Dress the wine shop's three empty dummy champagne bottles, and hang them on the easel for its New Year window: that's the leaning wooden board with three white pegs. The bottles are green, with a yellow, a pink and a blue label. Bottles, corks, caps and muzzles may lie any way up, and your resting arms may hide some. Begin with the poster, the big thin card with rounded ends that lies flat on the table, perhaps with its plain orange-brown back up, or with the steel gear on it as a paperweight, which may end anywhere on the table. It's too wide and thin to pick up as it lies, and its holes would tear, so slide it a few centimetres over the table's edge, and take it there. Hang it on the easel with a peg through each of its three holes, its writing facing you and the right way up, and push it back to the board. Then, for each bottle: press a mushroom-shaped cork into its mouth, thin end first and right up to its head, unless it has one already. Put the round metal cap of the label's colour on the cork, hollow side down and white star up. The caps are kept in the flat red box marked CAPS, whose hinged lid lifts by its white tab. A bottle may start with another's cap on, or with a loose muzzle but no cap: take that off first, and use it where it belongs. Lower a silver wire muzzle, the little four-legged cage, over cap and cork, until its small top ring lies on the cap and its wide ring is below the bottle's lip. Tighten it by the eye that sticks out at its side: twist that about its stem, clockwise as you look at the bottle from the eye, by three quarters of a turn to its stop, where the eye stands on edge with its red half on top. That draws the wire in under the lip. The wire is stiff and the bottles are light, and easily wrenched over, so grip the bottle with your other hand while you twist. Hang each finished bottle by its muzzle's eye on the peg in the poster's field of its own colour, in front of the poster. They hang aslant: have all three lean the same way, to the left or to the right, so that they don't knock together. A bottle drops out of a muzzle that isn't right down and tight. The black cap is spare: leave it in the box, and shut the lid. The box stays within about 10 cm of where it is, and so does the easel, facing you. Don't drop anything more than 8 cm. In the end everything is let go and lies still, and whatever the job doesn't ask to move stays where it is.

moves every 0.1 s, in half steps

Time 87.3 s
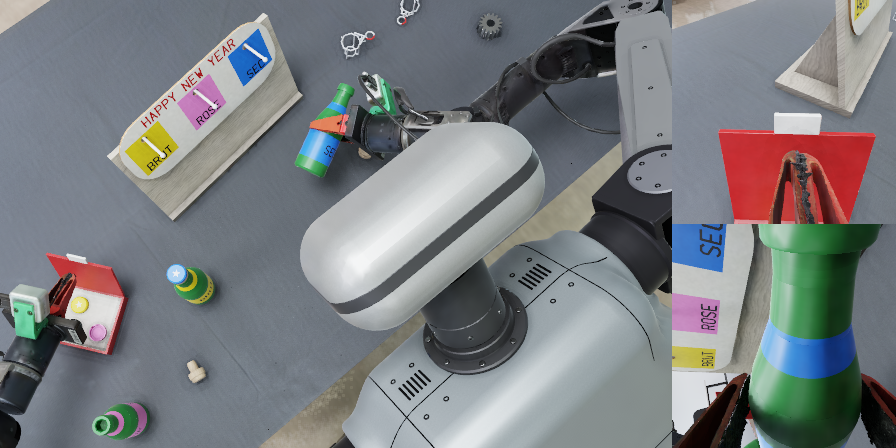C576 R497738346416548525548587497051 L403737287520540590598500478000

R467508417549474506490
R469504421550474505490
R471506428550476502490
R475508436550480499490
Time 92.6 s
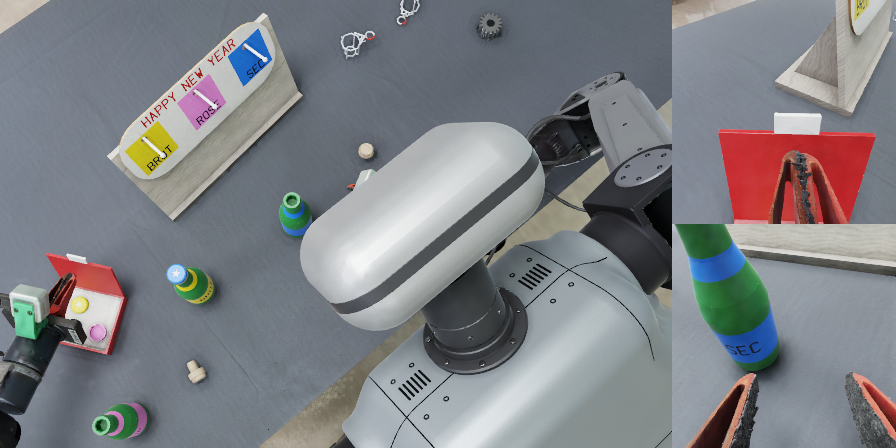C576 R508750322420553529540510591044 L403737287520540590598500478000

R564504614499512460500
R563504613500514462500
R550510597498514467500
R537516579494514472500
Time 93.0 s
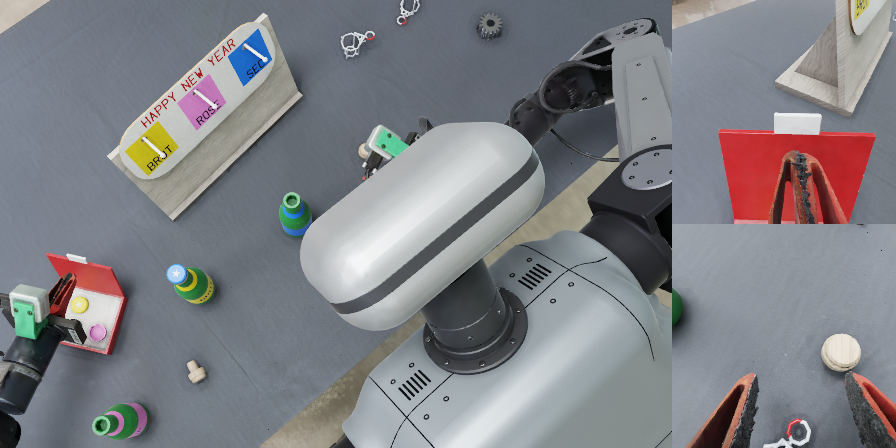C576 R519754338439574530548504587044 L403737287520540590598500478000

R516508549499508486500
R503496528
R500496510
R501498506
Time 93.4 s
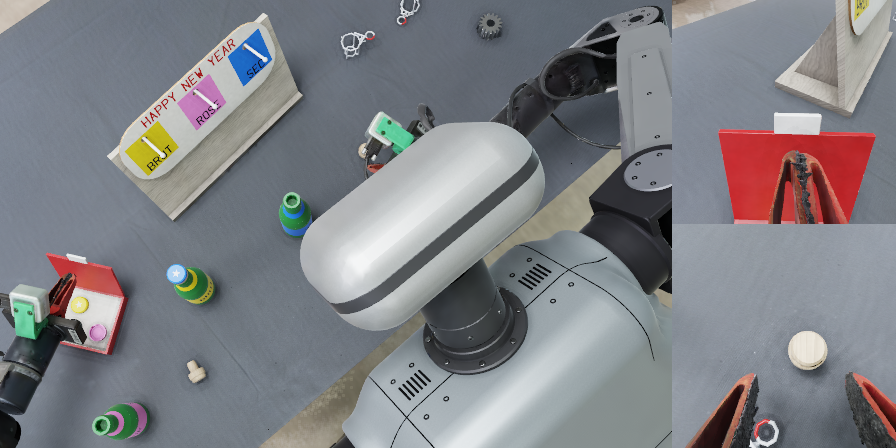C576 R521755343443576531551502586044 L403737287520540590598500478000

R501498506
R501498506
hold
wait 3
R489512507
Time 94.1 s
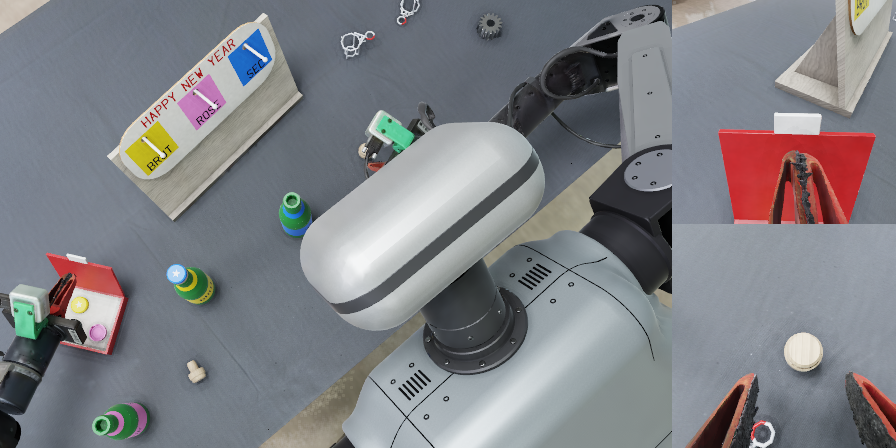C576 R521755344443576532551502586044 L403737287520540590598500478000

R477526512
R476530511
R475526503
R480524499
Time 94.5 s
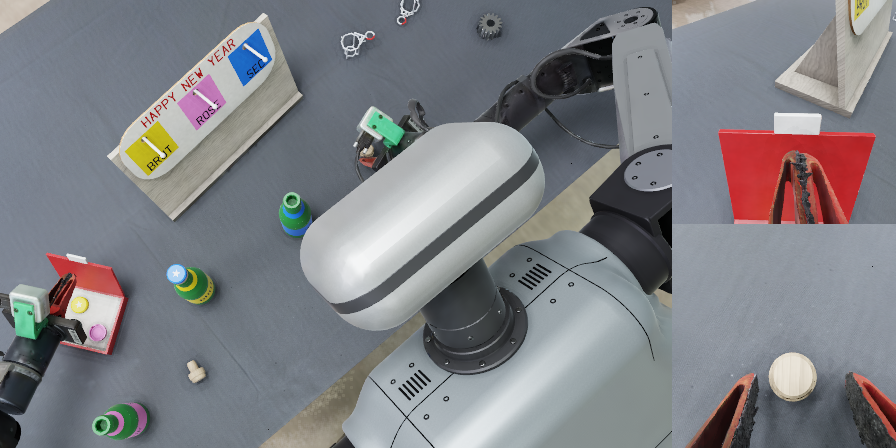C576 R518760347444576533552501585044 L403737287520540590598500478000

R483520499
R486516499
R487514497
R491508495
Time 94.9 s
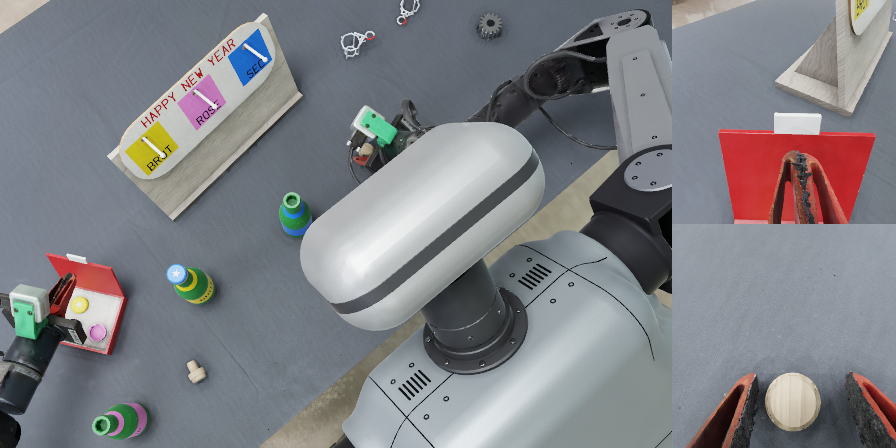C576 R515763349444576533552501585044 L403737287520540590598500478000

R494504492
R496502492
R496502492
R498502493
R498502493
R498502493
